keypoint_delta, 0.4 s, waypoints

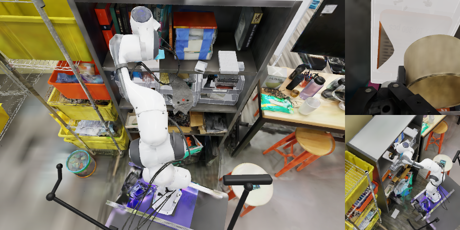R -146 641 807, -10 87 48, -98 -1 -20, 66. Camera 1232, 0 84 54, 100 0 0

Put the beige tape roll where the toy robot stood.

R633510497448499494529500501
